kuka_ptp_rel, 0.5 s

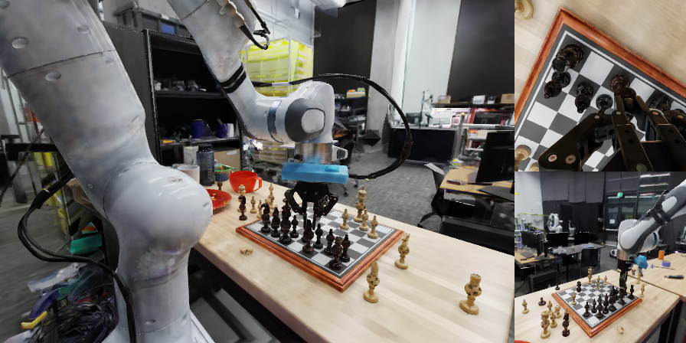R joints 5 -21 -10 -156 -5 135 -32, 382 -30 99, 0 -1 -100, -52 86 -1, 14. Camera -109 -381 387, 65 72 -24, 75 -67 0

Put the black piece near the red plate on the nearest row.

PTP_REL {A1 0.25, A2 -6.21, A3 1.23, A4 4.52, A5 0.23, A6 -10.74, A7 1.26}
GRIP(27.0)
